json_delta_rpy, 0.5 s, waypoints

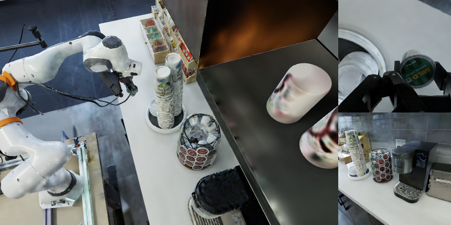R 417 330 165, 8 7 -99, -40 92 3, 48. Camera 420 -375 1054, 14 50 -86, 96 -28 -1

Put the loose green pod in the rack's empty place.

{"arm": {"position": {"x": -4.7, "y": -213.9, "z": 42.9}, "rotation": {"roll": 2.6, "pitch": -14.2, "yaw": 10.1}, "grip": 0.09}}
